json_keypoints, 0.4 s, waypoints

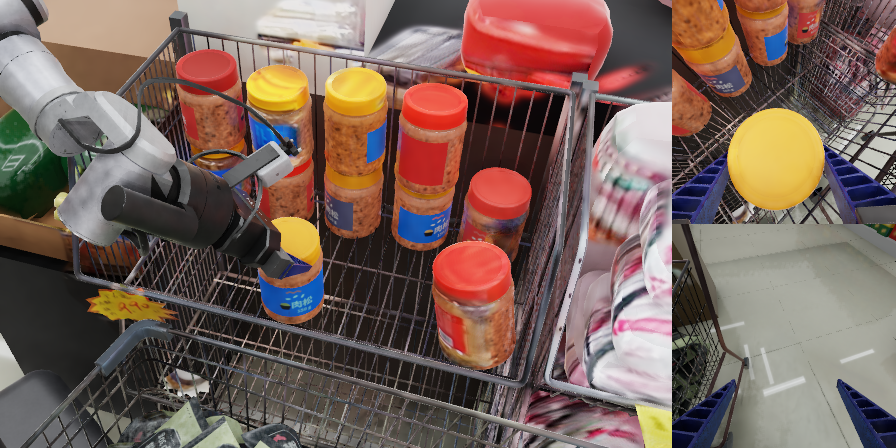R 441 -212 225, 81 14 -56, 17 -98 2, 103. L 101 471 122, 14 70 -71, 98 -19 0, 84. Camera 593 70 792, -50 50 -71, 70 71 0
{"right": {"points": [342.8, -227.8, 292.3, 429.8, -150.8, 223.6, 451.3, -272.3, 225.5]}, "left": {"points": [84.0, 387.6, 206.7, 151.7, 461.1, 122.2, 49.4, 481.0, 121.9]}}

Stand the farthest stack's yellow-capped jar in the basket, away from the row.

{"left": {"points": [84.6, 386.7, 199.4, 146.5, 461.0, 114.8, 56.2, 478.8, 114.4]}}
